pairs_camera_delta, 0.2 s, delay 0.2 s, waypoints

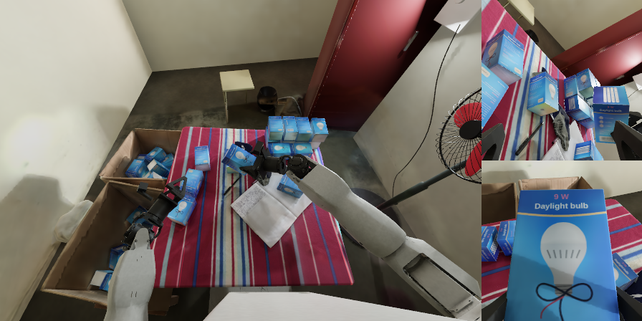R 19 5 734, -85 -9 52, 38 -78 49, 66. L -223 88 676, 35 -66 67, 55 -44 -71, 89. Base. Head 0 57. Camera 830, 0 -54 -84

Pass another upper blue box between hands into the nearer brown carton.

R: position x=-50 y=+14 z=-15 rotation rx=+0.5 ry=-2.4 rz=+2.3 grip=-3 | L: position x=+54 y=-6 z=-13 rotation rx=+4.2 ry=+7.4 rz=+1.1 grip=+1 | base forward=+0 left=+0 turn_left=+0.0
